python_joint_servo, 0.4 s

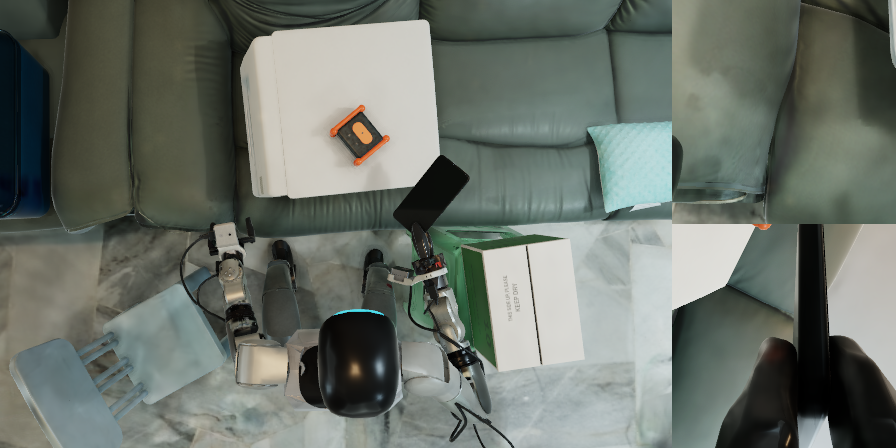R joints 26 -45 1 -37 -87 6 -7, 226 -150 841, 93 33 -13, -3 43 90, 9. L joints -6 8 14 26 -9 6 -6, 213 280 630, 71 18 -68, 19 -98 -7, 78. Camera 274 24 1900, -4 0 -100, 4 -100 0
right.servo_j([0.453, -0.777, 0.019, -0.647, -1.512, 0.107, -0.116])
right.gripper.move(0.009)
left.servo_j([-0.104, 0.134, 0.245, 0.458, -0.160, 0.103, -0.111])
left.gripper.move(0.078)

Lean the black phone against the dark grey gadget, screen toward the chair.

right.servo_j([0.007, -1.015, 0.108, -0.573, -1.366, -0.143, 0.140])
right.gripper.move(0.000)
